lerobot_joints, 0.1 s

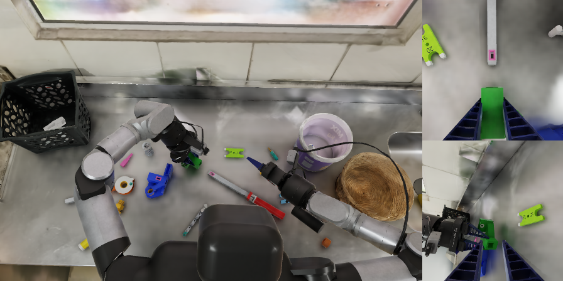R joints -27 -86 49 -132 40 10 88, 398 -112 130, 69 65 -31, 3 -46 -89, 28. L joints -88 50 -82 -64 -53 -74 2, 416 85 55, -25 -46 -85, -87 49 -1, 28. Camera 7 32 1181, 40 0 -92, 3 -100 1
{"right_j1.pos": -27.1, "right_j2.pos": -86.2, "right_j3.pos": 48.8, "right_j4.pos": -131.9, "right_j5.pos": 40.3, "right_j6.pos": 10.3, "right_j7.pos": 88.5, "right_grip.pos": 27, "left_j1.pos": -88.3, "left_j2.pos": 49.8, "left_j3.pos": -82.2, "left_j4.pos": -63.8, "left_j5.pos": -52.9, "left_j6.pos": -74.3, "left_j7.pos": 2.3, "left_grip.pos": 27}

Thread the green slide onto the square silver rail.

{"right_j1.pos": -11.3, "right_j2.pos": -84.6, "right_j3.pos": 34.5, "right_j4.pos": -131.9, "right_j5.pos": 55.6, "right_j6.pos": 5.0, "right_j7.pos": 86.7, "right_grip.pos": 28, "left_j1.pos": -88.3, "left_j2.pos": 49.8, "left_j3.pos": -82.2, "left_j4.pos": -63.8, "left_j5.pos": -52.9, "left_j6.pos": -74.3, "left_j7.pos": 2.3, "left_grip.pos": 0}
